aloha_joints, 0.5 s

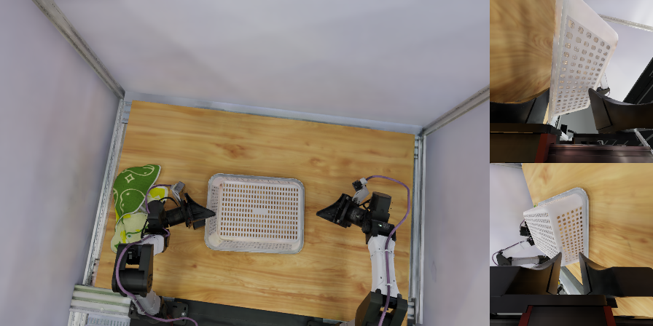R joints -6 110 77 -35 -51 18, 395 -209 115, 31 74 -59, -7 -60 -79, 37. L joints 6 114 35 54 68 -75, 341 170 79, 44 -89 -16, 21 -7 98, 81. Camera 263 39 1414, 20 3 -98, 13 -99 0
[0.101, 1.993, 0.608, 0.944, 1.186, -1.302, 0.89, -0.102, 1.914, 1.348, -0.614, -0.884, 0.308, 0.41]

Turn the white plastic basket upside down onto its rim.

[0.147, 1.826, 0.693, 0.427, 0.990, -0.774, 0.92, -0.143, 2.010, 1.387, -0.604, -0.970, 0.162, 0.56]
